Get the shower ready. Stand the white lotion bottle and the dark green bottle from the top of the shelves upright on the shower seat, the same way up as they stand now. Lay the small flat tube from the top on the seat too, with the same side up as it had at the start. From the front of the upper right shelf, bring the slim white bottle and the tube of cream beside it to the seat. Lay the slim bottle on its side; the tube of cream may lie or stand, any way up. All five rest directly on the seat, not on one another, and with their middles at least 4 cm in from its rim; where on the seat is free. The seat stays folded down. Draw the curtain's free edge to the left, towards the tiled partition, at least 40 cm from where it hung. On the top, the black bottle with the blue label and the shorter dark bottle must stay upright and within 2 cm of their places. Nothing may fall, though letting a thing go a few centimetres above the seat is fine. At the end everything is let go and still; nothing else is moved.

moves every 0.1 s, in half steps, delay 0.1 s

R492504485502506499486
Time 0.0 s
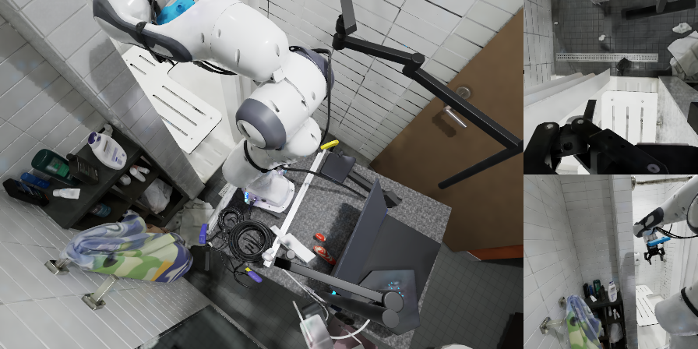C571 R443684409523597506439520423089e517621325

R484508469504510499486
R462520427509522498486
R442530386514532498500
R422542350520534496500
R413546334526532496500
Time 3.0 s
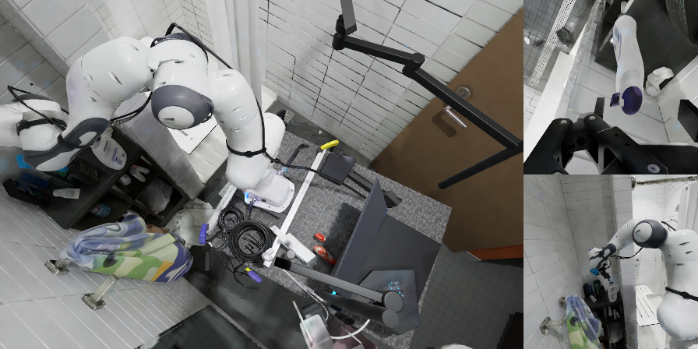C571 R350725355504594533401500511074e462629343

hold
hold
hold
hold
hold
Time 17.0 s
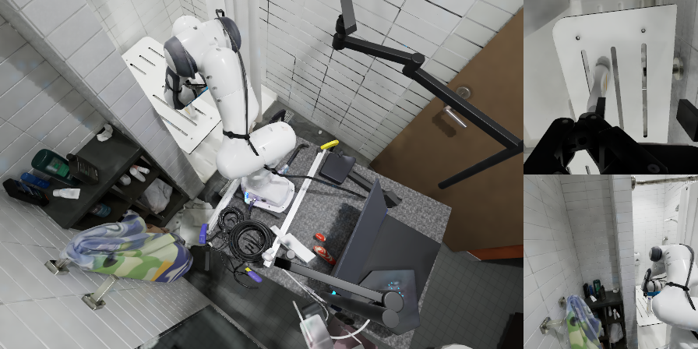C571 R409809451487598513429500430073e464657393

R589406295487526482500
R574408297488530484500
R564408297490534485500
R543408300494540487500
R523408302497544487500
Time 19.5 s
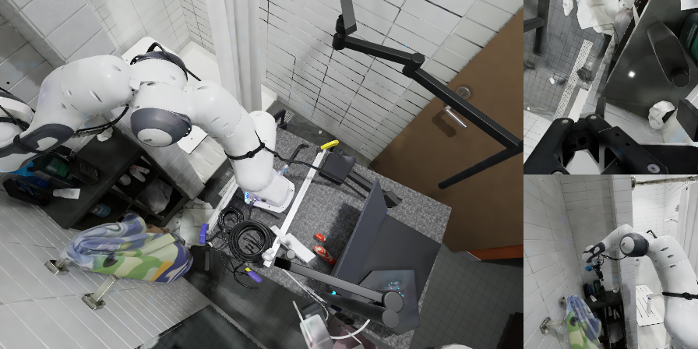C571 R334722342512599511404509525073e446641338

R346504510486528518500
R356512512486526518500
R387516514489522515500
R413516515491520511500
R445514513495516507500
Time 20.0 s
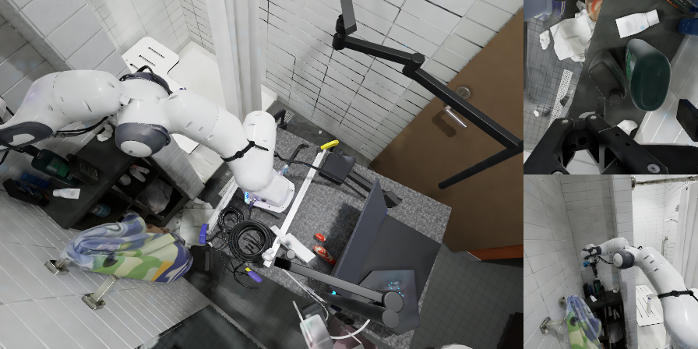C571 R313721341502600501405502532073e432657339

R470508511500514503500
R485506510501512502500
R494504508502512499500
R498504510502512499500
R499506511502512499500
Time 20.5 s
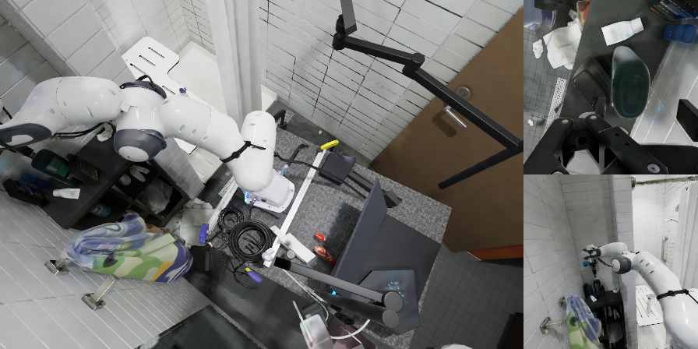C571 R308721341500600499406500535073e427665339

R496510511502510499500
R498510510502506499500
R498506510
R498502507
R501498507
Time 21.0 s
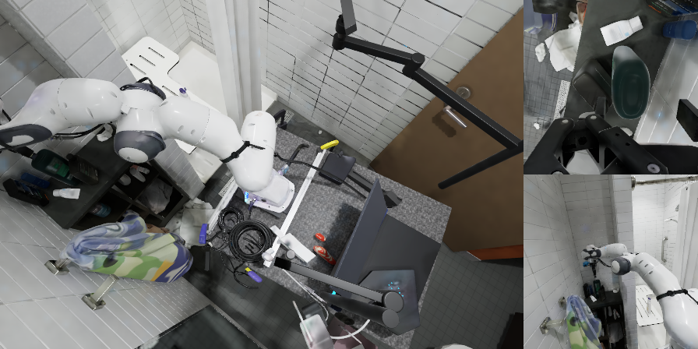C571 R307723342500600499408501539073e427667340

R501496507
R502496506
R502498506
R502500506
R503500503
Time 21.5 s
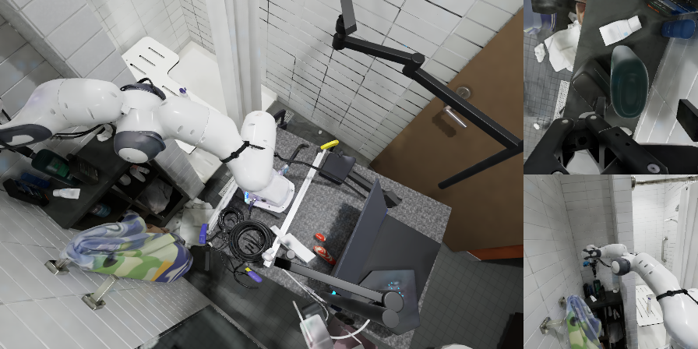C571 R307723342500600499408500539073e426667340

R503500503
hold
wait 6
R504516499
R506534500
R508560501
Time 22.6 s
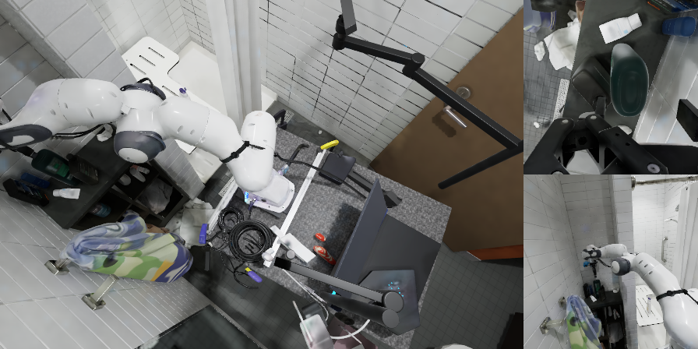C571 R308724343501600499408501539073e427667340

R508578503
R511584504
R512582505
R510574505
R508568503
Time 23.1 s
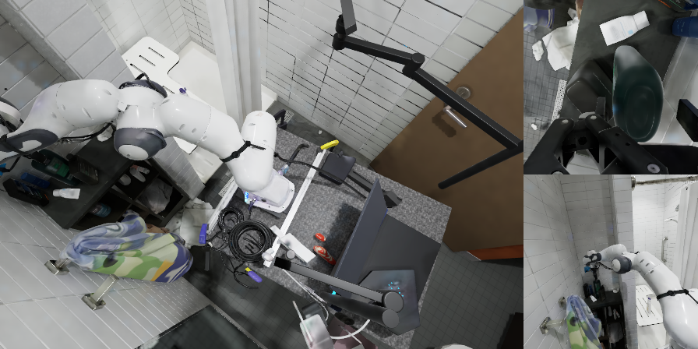C571 R308740343501600500408501538073e428665341

R505554503
R503542503
R500524503500502503460
R497510503500502503460
R495500504501502504460
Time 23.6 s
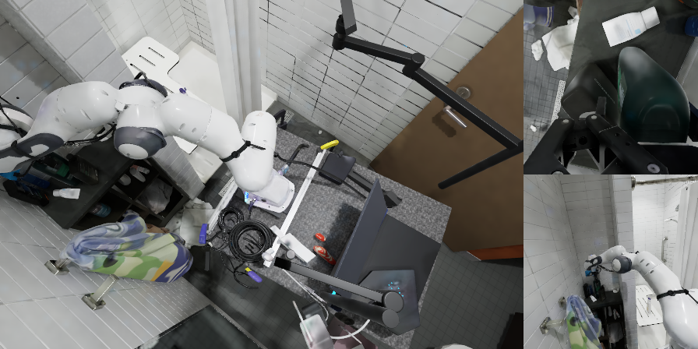C571 R310748342502600500407502538063e428664341

R495498504500502503460
R495500504500502503460
R495500504500502503460
R495500504500502503460
R495500504500502503460
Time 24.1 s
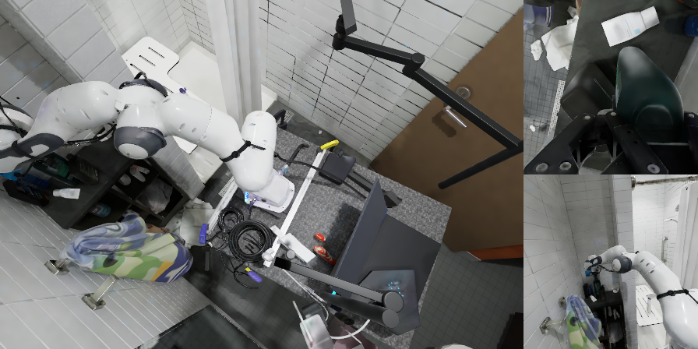C571 R309748343501600500407501538045e428664341

R497500503
hold
hold
hold
R496486498
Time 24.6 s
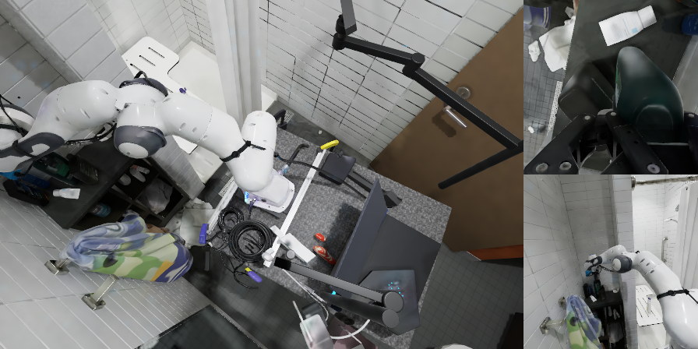C571 R309748343500600500408500538045e428664341

R495474497
R489452496
R483430496
R480424496
R479428492
R482450489
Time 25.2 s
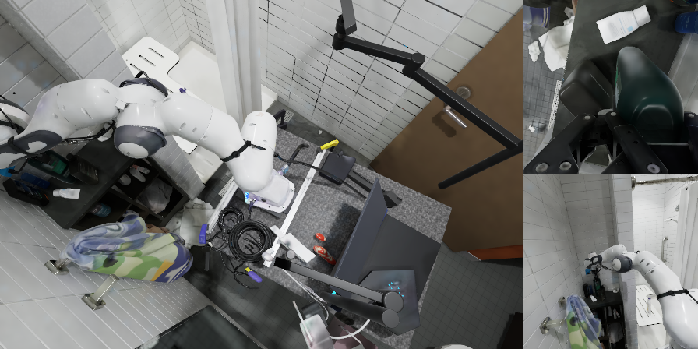C571 R308742344500600500408500539045e428664341

R484472488
R485486486
R487492488
R489492488
R489488488
